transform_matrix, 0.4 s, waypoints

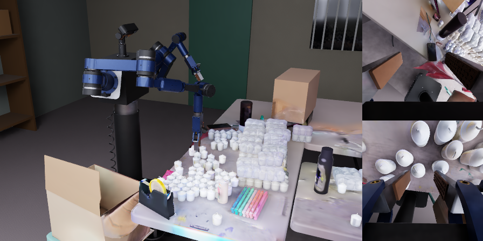R 442 -129 85, 0 0 -100, 8 -100 0, 45. L 273 485 298, 55 0 -83, 47 -83 31, 75. Camera 932 -1742 847, -32 88 -34, 94 34 0
right matrix: 0.997 0.082 -0.004 0.442 0.082 -0.997 0.003 -0.129 -0.003 -0.003 -1.000 0.085; gripper: 0.045
left matrix: 0.688 0.470 0.553 0.273 0.565 -0.825 -0.001 0.485 0.456 0.313 -0.833 0.298; gripper: 0.075

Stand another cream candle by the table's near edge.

right matrix: 0.997 0.074 -0.006 0.455 0.074 -0.997 -0.009 -0.148 -0.007 0.008 -1.000 0.090; gripper: 0.048
